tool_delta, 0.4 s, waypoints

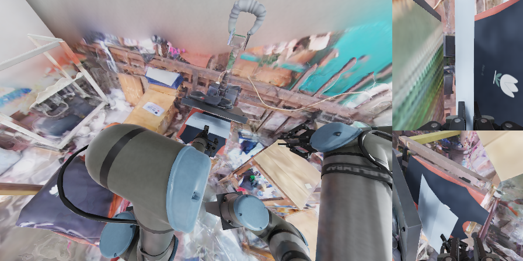R 402 399 229, -40 82 41, -3 43 -90, 20. L 114 602 419, 34 44 83, -17 90 -40, 9. Camera 747, 6 83 56, 100 -7 0

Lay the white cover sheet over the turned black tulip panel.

R500500500500500500501 L493565554510500500491
